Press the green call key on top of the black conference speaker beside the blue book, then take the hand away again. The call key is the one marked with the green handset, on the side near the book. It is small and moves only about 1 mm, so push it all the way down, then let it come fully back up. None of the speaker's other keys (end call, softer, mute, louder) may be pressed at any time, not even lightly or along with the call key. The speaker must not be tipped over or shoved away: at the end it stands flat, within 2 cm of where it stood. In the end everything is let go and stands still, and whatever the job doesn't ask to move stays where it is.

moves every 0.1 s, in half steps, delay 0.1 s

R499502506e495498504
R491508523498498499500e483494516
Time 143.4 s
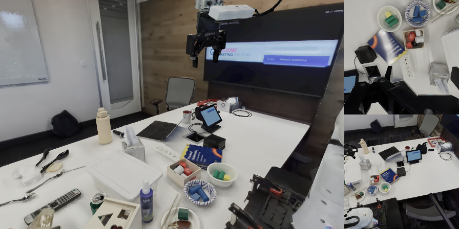C521 R531516405506598521414516451087e619455314

R484518549496494500500e466490536
R474530585493492500500e444484560
R467546623491488499500e422482588
R465564657488486500500e404484617
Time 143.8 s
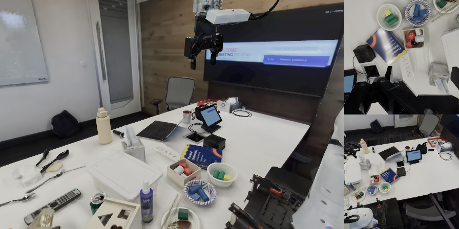C521 R529519412506598519415515449087e614454319

R466588686486482501500e392492645
R473610709483482501500e388506671
R485636726483480501500e390526690
R502660736482482503500e399548706
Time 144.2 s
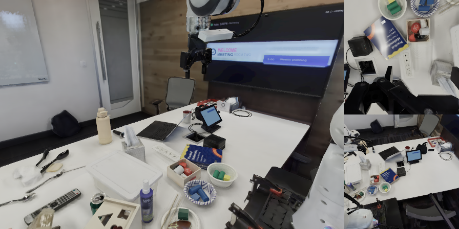C521 R527534439505599514420512442087e602454338

R502620673486486503500e426544654
R515638674488486504500e440562658
R533656675489484507500e455580665
R559690691490484508500e467604679
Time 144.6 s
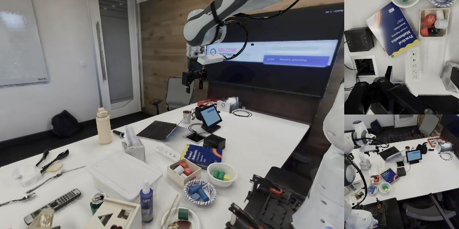C521 R533556466505600508424509436087e591461362

R548650647491488506500e480586640
R565672643491488506500e489604644
R577686634493486507500e499618638
R599708634495486509500e511636638
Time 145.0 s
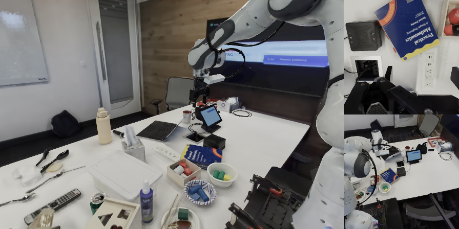C521 R545583487504600503427505432087e589474382

R576658601496490507500e512608603
R585666590496490507500e518616596
R585660576497490505500e521618584
R590662567499490506500e525620574
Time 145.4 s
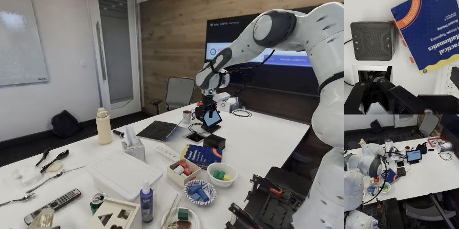C521 R560607498503600500430502429087e592488396

R592656557500492504500e527616566
R576630544500492504500e525600551
R549588535501494506500e517572534
R518544528502496504500e507544519
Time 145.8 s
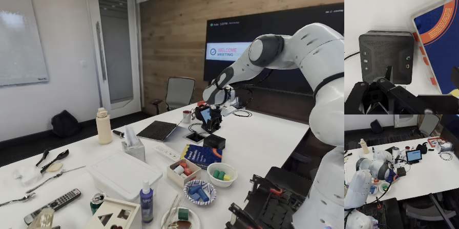C521 R574630504502600498432500427087e595502405

R501512522
R492496516
R493494512
R493496507
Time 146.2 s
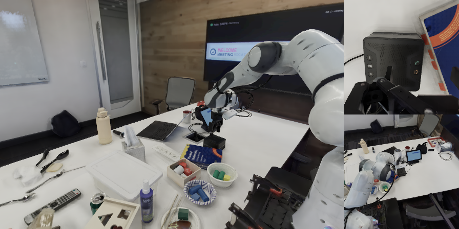C521 R576634506502600499432500426087e597507407

R493500503
R494502501
R496502500
hold
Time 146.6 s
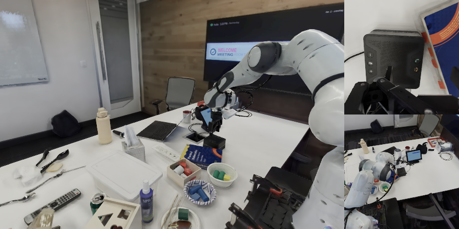C521 R575633506501600499433500426087e596507407

hold
hold
hold
R502510501500502500460
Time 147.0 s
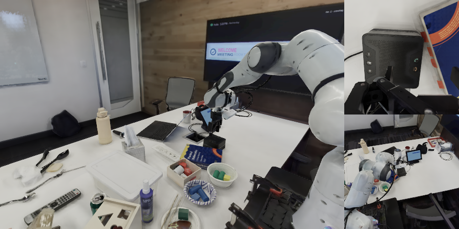C521 R575634506501600499433500425087e596507407

R500520500500504500460
R500528500500504500460
R500532500501506498460
R500532500501506498460
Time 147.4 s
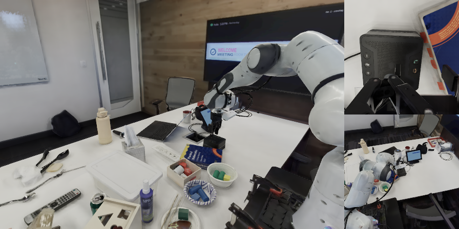C521 R575636506500600499433499426061e596508407

R501530503501508498460
R501526503501508498460
R502524504503508499462
R502522504503508499471
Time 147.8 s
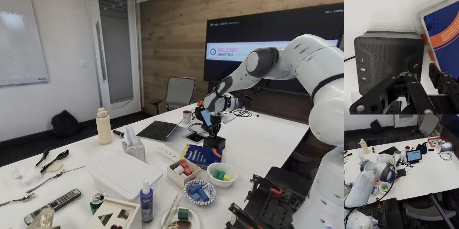C521 R575641506500600499432499426019e596511408

R502522504502508497480
R502520504502506497490
R502516504502506497500
R501514503501506498500
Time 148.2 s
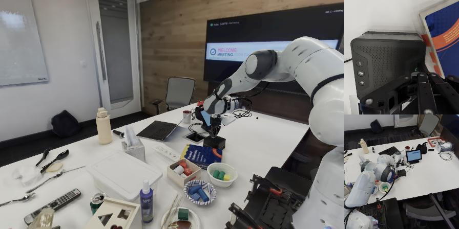C521 R575644506499600499432499426000e596513409

R502512504501506498500
R502512504501506498500
R502512504501506498500
R502512504501506498500
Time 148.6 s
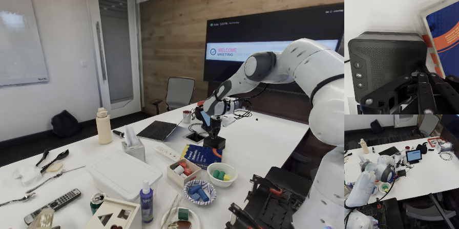C521 R575646506499600499432499427000e596515409

R502514504502506497500
R503512502501506498500
R503512499501506498500
R503512499501506498500
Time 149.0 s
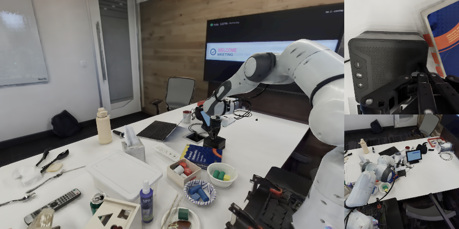C521 R575646506499600499432499427000e596515409

R503512499501506498500
R503512499501506498500
R503512499501506498500
R503512499501506498500
R503512499
R503512499
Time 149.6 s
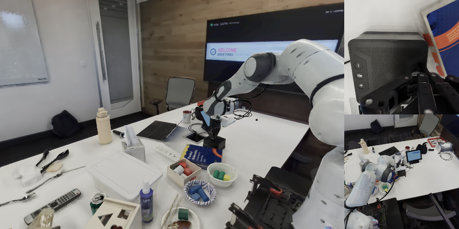C521 R574646506499600499430499428000e596515409

R504512498
R504512498
R504512498
R504512498
R504478498499500497540
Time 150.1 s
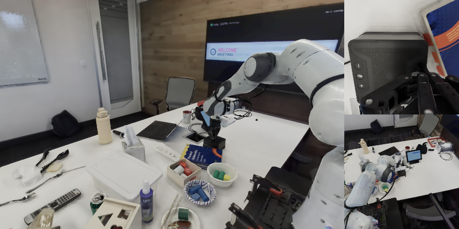C521 R574646506499600499430499428000e596515409

R504442498499500497540
R504394498499500497540
R503350495499500497540
R506324487498500496540
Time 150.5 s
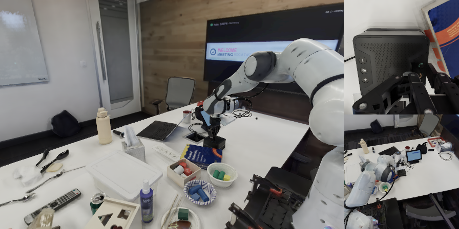C521 R574639509499600502430501428029e596512408

R508358472495500497540
R508362460492500498540
R508384456492500498540
R507390458492500498532
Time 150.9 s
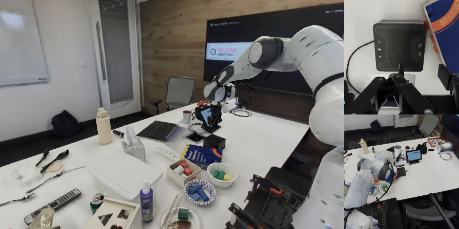C521 R574620511500600503430502428064e596502405

R506410459492500498524
R506428459492500498515
R504452460494500499506
R504468463493500500500
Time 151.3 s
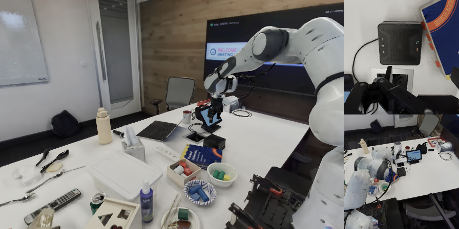C521 R574611511500600503430502428087e597496402

R504476463493500500500
R503476464494500499500
R504476467494500499500
R503474469
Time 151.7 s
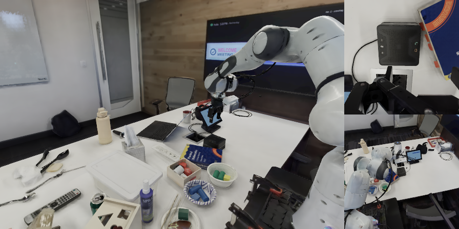C521 R574611510500600502430501428087e597495401

R503474472
R502478478
R501488487
R500498493
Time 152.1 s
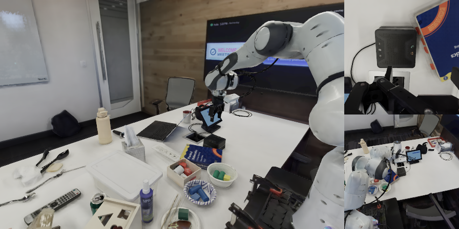C521 R575608506501600500430500428087e597492400

R498504499
R500508504
R500506507
R499504509
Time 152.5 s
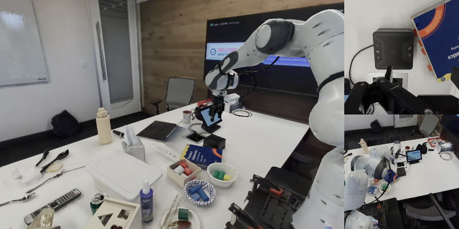C521 R575608505501600499430500428087e597491399

R501504510
R501504510
R501504510
R501504510
R499504509
R499504509
R499502509
R499502509
R499502506
hold
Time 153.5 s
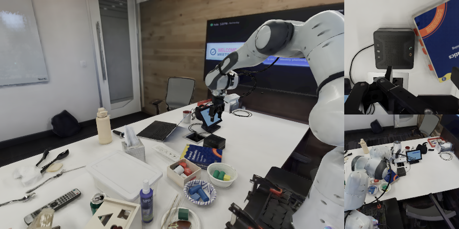C521 R575608506501600499430500428087e597492400

hold
hold
hold
hold
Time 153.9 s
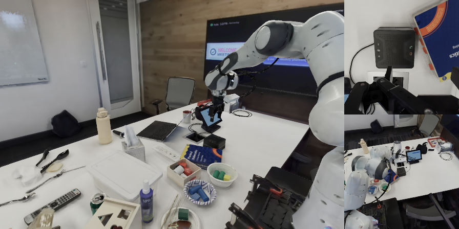C521 R575608506500600500430500428087e597492400

hold
hold
hold
hold
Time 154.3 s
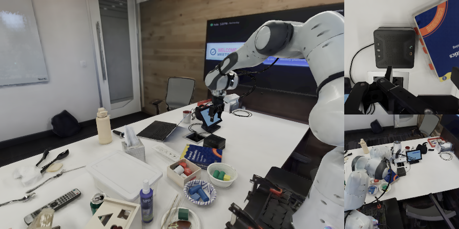C521 R575608506500600500430500428087e597492400

done
